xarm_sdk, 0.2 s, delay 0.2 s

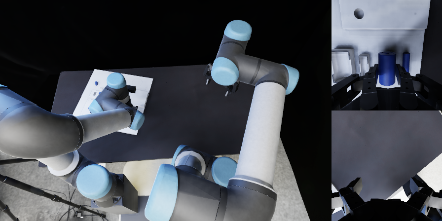R 323 -254 313, 0 0 -100, -69 -73 0, 85. L 374 166 45, 0 0 -100, -26 -97 0, 31. Camera -166 -8 1007, 49 -3 -87, -6 -100 0
right.set_servo_cartesian([323.4, -253.9, 312.8, 179.8, 0.0, -43.5])
right.set_gripper_position(848)
left.set_servo_cartesian([374.3, 166.0, 45.4, 180.0, 0.2, -14.8])
left.set_gripper_position(308)

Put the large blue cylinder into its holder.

right.set_servo_cartesian([323.3, -253.8, 312.9, 179.8, 0.0, -43.5])
right.set_gripper_position(850)
left.set_servo_cartesian([376.8, 168.8, 79.7, 179.9, 0.0, -14.8])
left.set_gripper_position(4)
